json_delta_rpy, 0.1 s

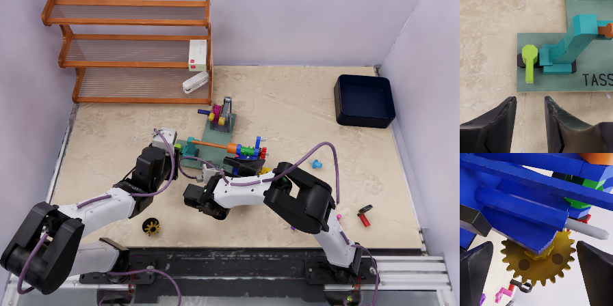R 268 -80 77, 82 -44 -36, 36 -9 93, 89. L 312 180 73, 84 -18 -50, -21 -98 1, 31. Camera -154 12 966, 48 -1 -88, 0 -100 1

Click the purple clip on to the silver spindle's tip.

{"right": {"position": {"x": -2.9, "y": 1.9, "z": 0.9}, "rotation": {"roll": 0.0, "pitch": 0.2, "yaw": 0.1}}, "left": {"grip": 0.36}}
